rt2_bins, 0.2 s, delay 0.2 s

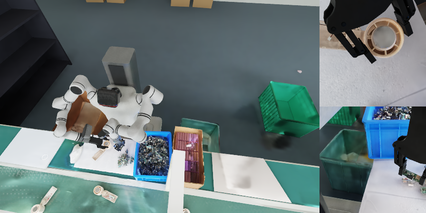R 183 -109 107, -16 70 -69, 98 22 0, 52. L 194 8 99, -1 0 -100, -91 40 0, 37. Camera 567 354 1197, -58 -8 -81, -14 99 0

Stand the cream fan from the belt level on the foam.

0 125 128 120 128 128 129 209 128 128 128 128 128 128 255
